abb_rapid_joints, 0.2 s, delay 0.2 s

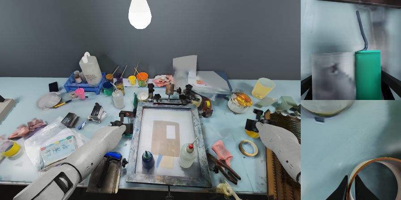R joints -26 -36 25 42 -53 -30 -7, 682 -577 47, 54 -19 -82, -33 -94 0, 10. L joints 30 29 -52 -57 67 33 -22, 681 247 14, 48 -1 -88, -1 -100 1, 83. Torso joints -135. Base. Camera 156 59 898, 67 1 -74, 0 -100 -2
T_ROB_R: MoveAbsJ [-25.6,-35.8,24.7,42.5,-52.8,-29.5,-6.7], vmax, fine, tool0;
T_ROB_R: g_MoveTo 9.8;
T_ROB_L: MoveAbsJ [30.1,28.7,-52.1,-57.3,67.4,32.6,-21.7], vmax, fine, tool0;
T_ROB_L: g_MoveTo 83.2;
Set_torso [-135.0];
Set_base [0.0,0.0,0.0];

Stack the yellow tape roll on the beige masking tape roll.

T_ROB_R: MoveAbsJ [-23.4,-37.6,22.9,49.3,-54.7,-32.9,-9.9], vmax, fine, tool0;
T_ROB_R: g_MoveTo 0.0;
T_ROB_L: MoveAbsJ [29.1,30.9,-50.5,-62.9,69.3,35.6,-24.8], vmax, fine, tool0;
T_ROB_L: g_MoveTo 42.1;
